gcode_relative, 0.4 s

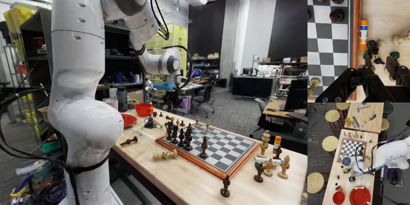R 532 170 131, 2 0 -100, -2 100 0, 30. Camera -97 -389 391, 64 73 -24, 75 -66 0

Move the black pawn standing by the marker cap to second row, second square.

G91 G1 X2.8 Y3.5 Z-1.2 A0.0 B-0.1 C-0.9 S30.4
